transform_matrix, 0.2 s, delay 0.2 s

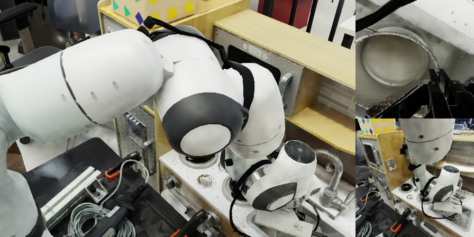R 601 -178 58, 11 8 -99, -50 86 1, 6. Camera -3 -491 958, 48 61 -63, 79 -62 0
matrix: -0.858 -0.503 0.106 0.601 -0.497 0.864 0.075 -0.178 -0.129 0.012 -0.992 0.058; gripper: 0.006

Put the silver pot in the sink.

matrix: -0.857 -0.504 0.105 0.601 -0.499 0.864 0.074 -0.178 -0.128 0.011 -0.992 0.058; gripper: 0.032
